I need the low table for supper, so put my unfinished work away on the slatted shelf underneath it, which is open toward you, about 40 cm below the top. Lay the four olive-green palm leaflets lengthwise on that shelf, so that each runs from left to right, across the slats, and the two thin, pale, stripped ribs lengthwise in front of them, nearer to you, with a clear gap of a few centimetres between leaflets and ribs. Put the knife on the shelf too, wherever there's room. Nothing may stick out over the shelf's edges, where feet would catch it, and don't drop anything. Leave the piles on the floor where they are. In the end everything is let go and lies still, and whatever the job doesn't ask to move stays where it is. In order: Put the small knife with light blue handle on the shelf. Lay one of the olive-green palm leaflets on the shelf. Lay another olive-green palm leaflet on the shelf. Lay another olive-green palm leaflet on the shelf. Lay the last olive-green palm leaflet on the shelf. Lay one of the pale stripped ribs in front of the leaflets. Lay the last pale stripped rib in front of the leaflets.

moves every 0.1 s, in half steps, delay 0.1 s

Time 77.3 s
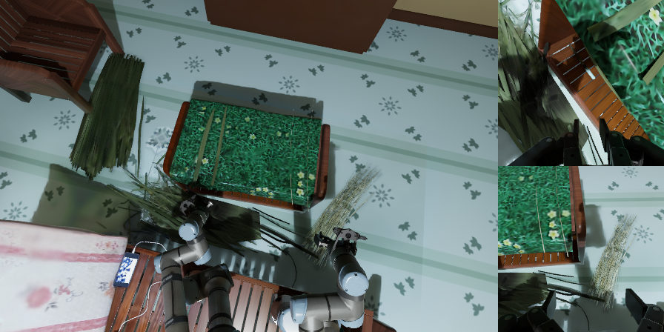C572 R586769267510589545597502475088 L449829309509589545571463560030

L458420648478542520500
L456420665476548521500
L459426681475552521500
L461436690473556522500
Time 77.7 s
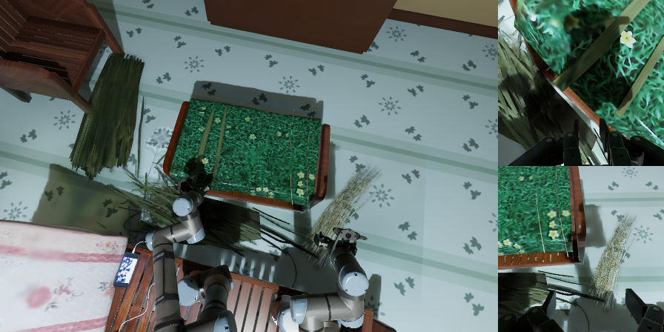C572 R586769267510589545597502475088 L445820326508593536583473549030

L467448697471560522500
L472464700471562522500
L477478696470562520500
L486494690472562518500
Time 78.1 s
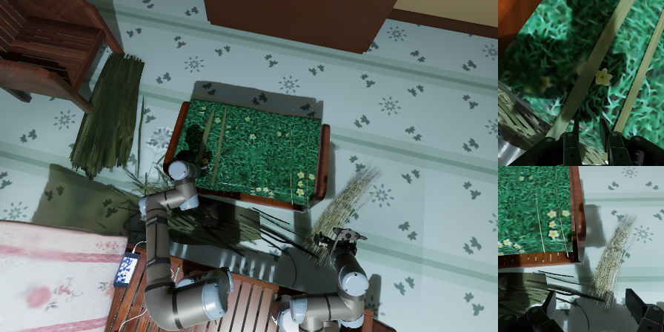C572 R586769267510589545597502475088 L440812349507597523594486530030

L491508678474560517500
L498520664473558515500
L501528646476554512500
L504534625478548510500
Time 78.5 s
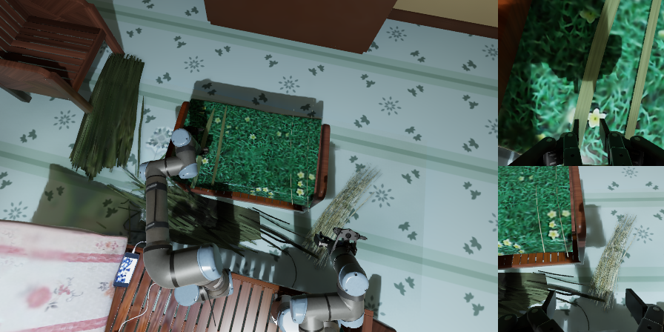C572 R586769267510589545597502475088 L439812371504599511600496506030

L507534604480542509500
L507532581483534507500
L507526558489524505500
L505520536492516502500
